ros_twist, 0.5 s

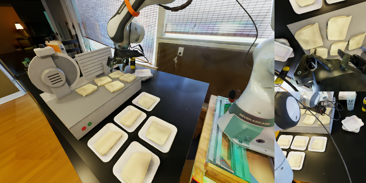R 700 69 177, 25 14 -96, 26 94 20, 88. Camera 198 494 473, 50 -63 -59, -80 -60 -4

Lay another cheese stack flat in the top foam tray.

twist: {linear: {x: 0.034, y: 0.114, z: -0.002}, angular: {x: -0.10, y: 0.00, z: 0.16}}
gripper: {position: 0.088}
